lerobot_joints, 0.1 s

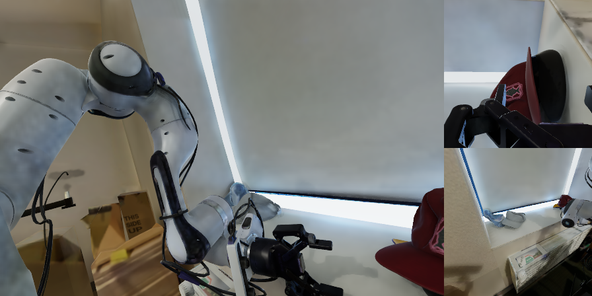R joints -11 37 -6 -135 -107 99 80, 397 -379 78, 4 -100 -4, -2 3 -100, 84. Camera 43 -472 340, 78 62 2, 61 -76 -25
{"j1.pos": -11.4, "j2.pos": 37.0, "j3.pos": -5.8, "j4.pos": -135.3, "j5.pos": -106.8, "j6.pos": 98.5, "j7.pos": 80.2, "grip.pos": 97}

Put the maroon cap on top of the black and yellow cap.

{"j1.pos": -9.2, "j2.pos": 27.7, "j3.pos": -7.9, "j4.pos": -147.3, "j5.pos": -118.3, "j6.pos": 96.7, "j7.pos": 85.2, "grip.pos": 100}
